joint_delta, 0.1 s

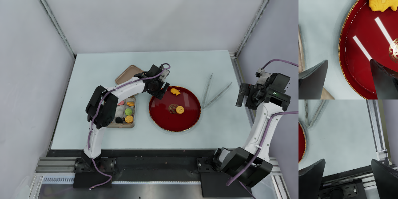R joints -33 65 69 -61 -10 -15, 225 -425 229, 55 -15 -82, -26 -97 0, 85. L joints -39 123 94 -29 -1 -2, 396 -8 69, 43 -32 -85, -59 -81 1, 77. Camera -175 0 967, 51 3 -86, 1 -100 -3

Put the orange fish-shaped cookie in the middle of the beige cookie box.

L449581610524376351500
